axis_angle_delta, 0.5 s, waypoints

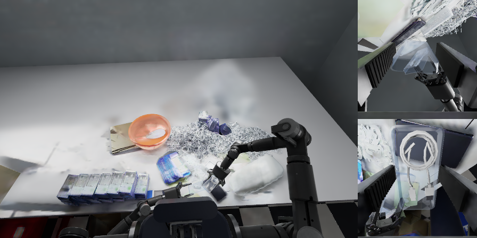R 398 -224 105, -4 21 -98, -75 -65 -11, 61. L 376 -80 69, 33 -91 -25, 84 16 53, 58. Camera -88 20 1280, 67 -3 -74, -6 -100 -1

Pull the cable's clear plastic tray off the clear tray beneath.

right position: 0.2 -0.7 -0.4; rotation: -0.13 -0.10 0.99 12.8; gripper: 5.1
left position: 0.5 1.9 2.1; rotation: -0.37 0.83 0.43 13.5; gripper: 4.2
